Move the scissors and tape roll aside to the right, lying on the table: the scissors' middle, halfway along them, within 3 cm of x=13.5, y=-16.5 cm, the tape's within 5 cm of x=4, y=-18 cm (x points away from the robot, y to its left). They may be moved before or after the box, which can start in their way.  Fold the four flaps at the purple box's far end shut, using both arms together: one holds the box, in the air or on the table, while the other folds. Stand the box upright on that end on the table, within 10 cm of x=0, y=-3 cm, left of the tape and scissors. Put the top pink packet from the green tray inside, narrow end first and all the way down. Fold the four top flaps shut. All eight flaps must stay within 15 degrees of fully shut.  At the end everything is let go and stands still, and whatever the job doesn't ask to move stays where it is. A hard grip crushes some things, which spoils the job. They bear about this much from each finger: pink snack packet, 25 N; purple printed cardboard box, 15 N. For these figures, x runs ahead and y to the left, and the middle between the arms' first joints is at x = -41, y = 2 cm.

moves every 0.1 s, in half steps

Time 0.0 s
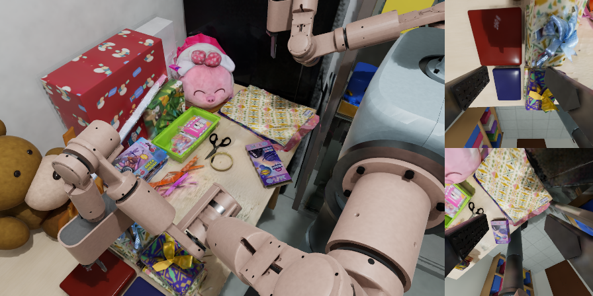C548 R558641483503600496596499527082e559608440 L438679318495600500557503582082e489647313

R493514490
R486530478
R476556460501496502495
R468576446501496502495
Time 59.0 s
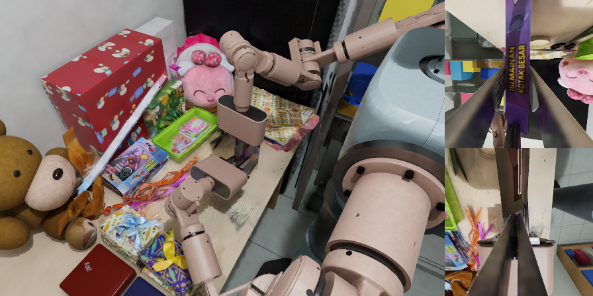C548 R516678398499600500580500439000e567629432 L521692406556533576420500560027e506672281

R522518536
R525518533
R526516530
R523514527
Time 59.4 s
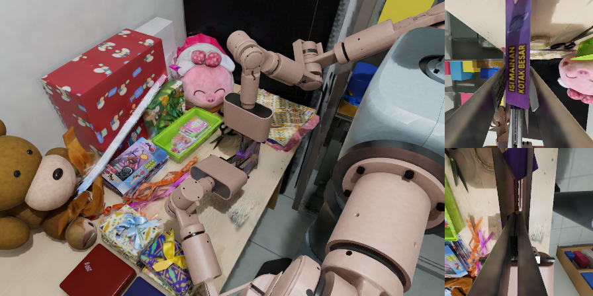C548 R520682405500600500580500440000e571634437 L521692406556533576420500560027e506672281

R513508516e511516504
R505504507e504508494
R504480505
R508460508
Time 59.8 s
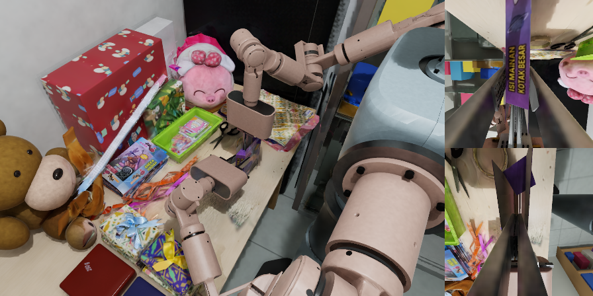C548 R522681407500600500579500439000e572636438 L521692406556533576420500560027e506672281

R506448513
R501446517
R480472535
R464494553
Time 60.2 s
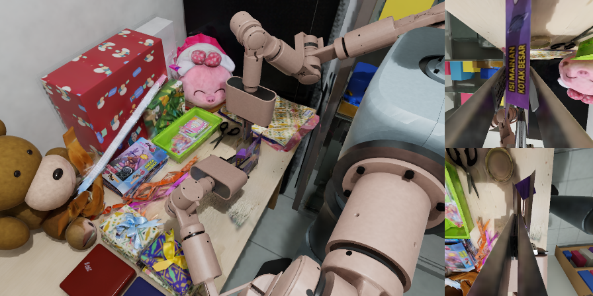C548 R521672412500600500580500440000e569631441 L521692406556533576420500560027e506672281

R478520536
R497538512
R519538489
R534528477
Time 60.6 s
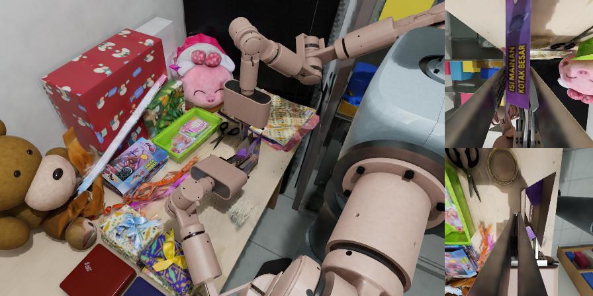C548 R521678414499600500580501439000e572633443 L521692406556533576420500560027e506672281

R533524475
R526526480
R515516489
R506506498
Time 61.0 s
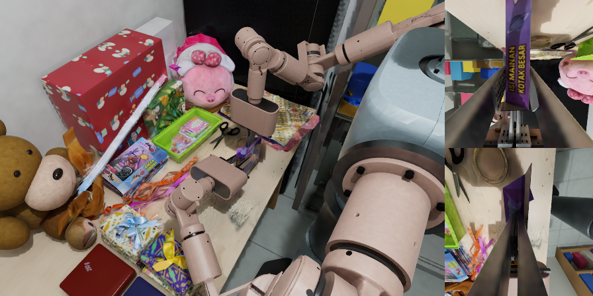C548 R525682410500600500580500440000e574637441 L521692406556533576420500560027e506672281

R497484503
R492464506
R501450497
R515446485
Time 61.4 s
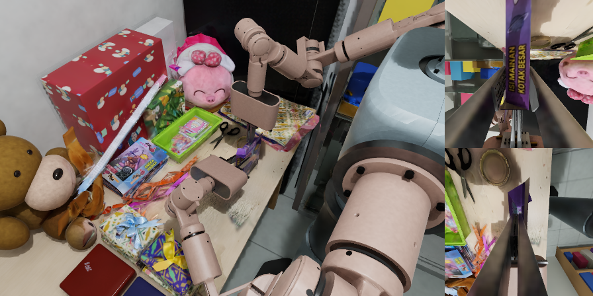C548 R526675411500600500579500439000e572635441 L521692406556533576420500560027e506672281

R535478470
R550512459
R524530481
R490530507
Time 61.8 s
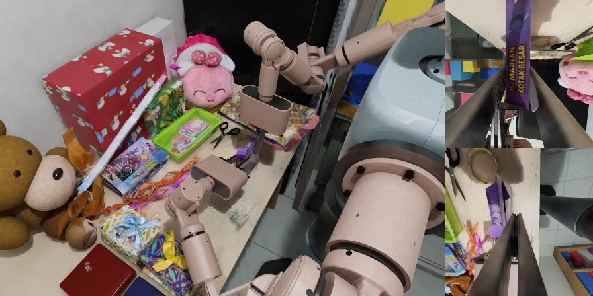C548 R532675405500600500580500440000e573638438 L521692406556533576420500560027e506672281

R473526523
R470522526
R473520523
R477522518
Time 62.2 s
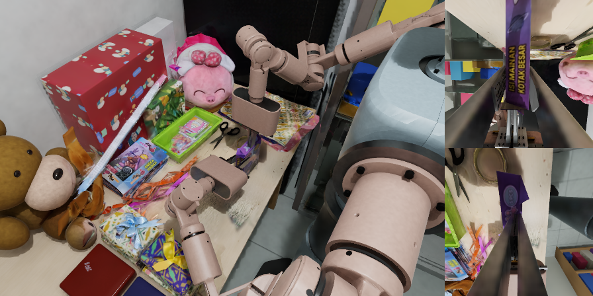C548 R526680410500600500580500440000e574637441 L521692406556533576420500560027e506672281

R488512512
R497502503
R498482501
R497466499
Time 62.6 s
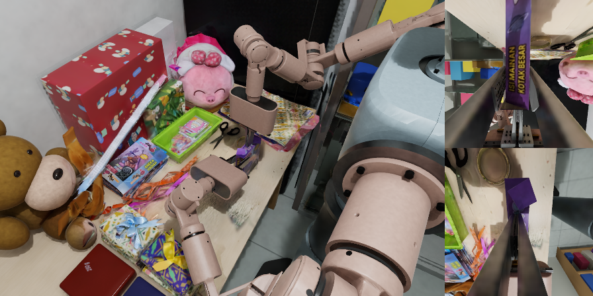C548 R524680412500600500580500439000e573636442 L521692406556533576420500560027e506672281

R471452504
R445444509
R447452508
R460464504
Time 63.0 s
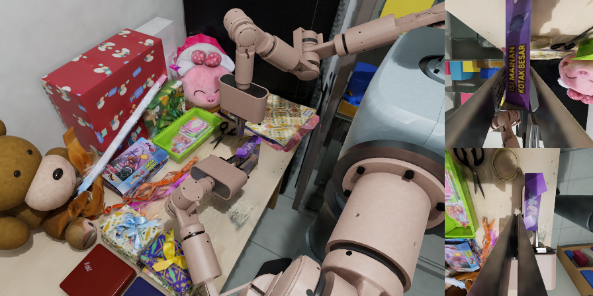C548 R516671413500600500580500439000e567627441 L521692406556533576420500560027e506672281

R479482502
R494494501
hold
hold
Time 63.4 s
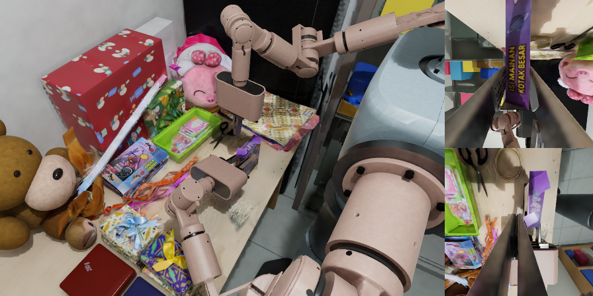C548 R514669413500600500580500439000e566624440 L521692406556533576420500560027e506672281

R500488504500500500512 L499500498500500500518
R501474513500500500512 L500500500500500500518
R502460519500500500526 L489490485500500500511
R503454523500500500521 L478478470500500500505
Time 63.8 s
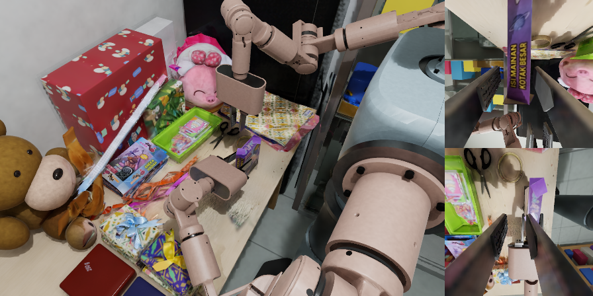C548 R515664416500600500579500439028e565621442 L520690404557533575420500560047e505672280

R502458521500500500519 L465468454501500502509
R501466517500500500513e496464526 L459462446501500502508
R500482509e498472525 L464468452500500500507
R499494507 L467474460500500500505
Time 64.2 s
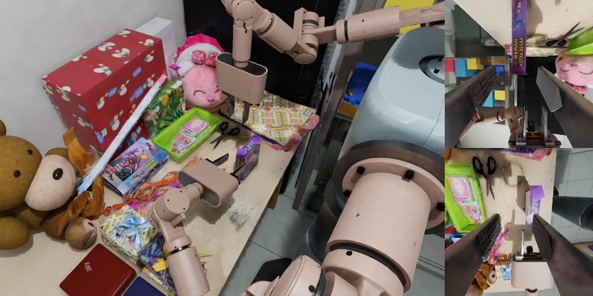C548 R515658418500600500580500440044e564615446 L513683394557533576420500560059e501672273

L482486479
L493496494
hold
hold
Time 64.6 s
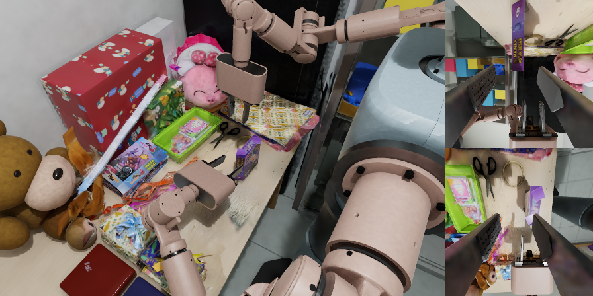C548 R515658418500600500580500440044e564615446 L511682392556533576420500560060e499671271

hold
hold
hold
hold
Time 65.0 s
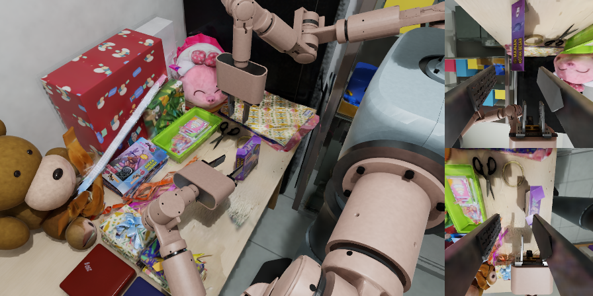C548 R515658418500600500580500440044e564615446 L511682392556533576420500560060e499671271

hold
hold
hold
hold
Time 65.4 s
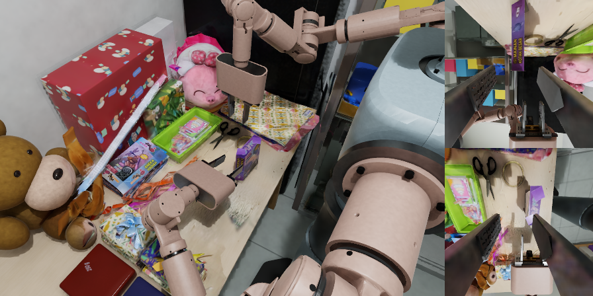C548 R515658418500600500580500440044e564615446 L511682392556533576420500560060e499671271

hold
hold
hold
hold
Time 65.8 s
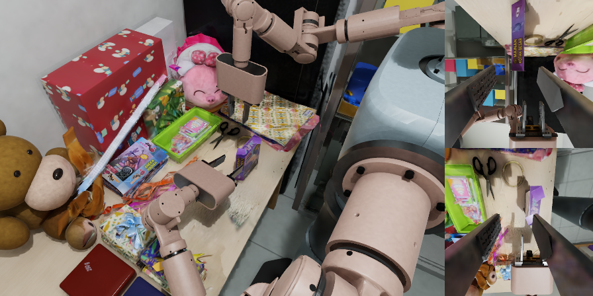C548 R515658418500600500580500440044e564615446 L511682392556533576420500560060e499671271

done
